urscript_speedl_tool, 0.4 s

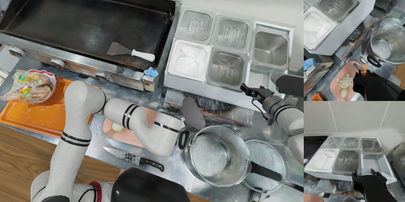R 383 570 273, 12 68 72, 99 1 -17, 61. L 73 663 139, 13 97 22, 39 15 -91, 29. Camera 901, 0 93 36, 100 0 0

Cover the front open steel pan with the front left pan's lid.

speedl(in_tool([-0.029, 0.036, -0.026, 0.00, 0.00, -0.03]), a=5) # right
rq_move(0) # right
speedl(in_tool([0.040, 0.043, 0.007, -0.04, 0.03, 0.08]), a=5) # left
rq_move(165) # left
